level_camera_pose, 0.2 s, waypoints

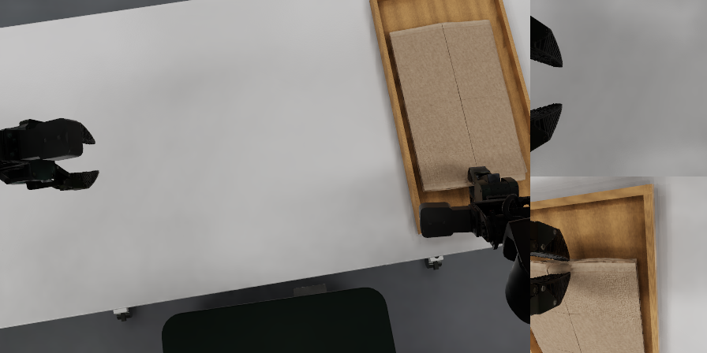R 384 957 203, 11 89 43, -13 -42 90, 14. L -288 855 226, 35 91 21, 14 17 -98, 45. Camera 996, 0 98 22, 100 0 0
R596739301511589543487458590014 L428714307535591521514517402045

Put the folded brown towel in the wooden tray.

R596740300512590543487459590000 L428714306535591521514517402045
